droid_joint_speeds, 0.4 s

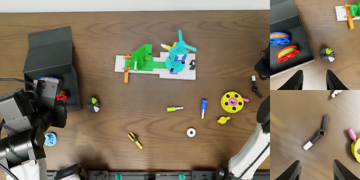R joints -19 124 109 -76 15 115, 377 -435 129, -11 -25 -96, -72 69 -10, 38. L joints 19 50 58 -61 19 24, 234 277 260, 65 -10 -75, -16 -99 -1, 27. Camera 42 40 915, 33 2 -94, 0 -100 -2

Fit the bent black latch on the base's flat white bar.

[-0.22, -0.01, -0.30, 0.19, -0.17, 0.01, 0.59, 0.00, 0.00, 0.00, 0.00, 0.00, 0.00, 0.71]
